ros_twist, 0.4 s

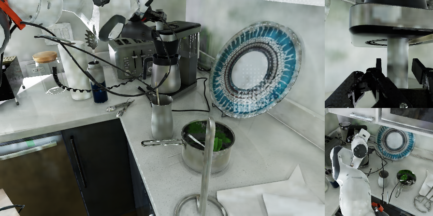R 869 107 385, 92 19 -35, -20 98 -1, 50. Camera 142 -562 545, 63 57 -52, 66 -75 -2

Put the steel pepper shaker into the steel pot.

twist: {linear: {x: 0.000, y: 0.000, z: 0.000}, angular: {x: 0.00, y: 0.00, z: 0.00}}
gripper: {position: 0.050}
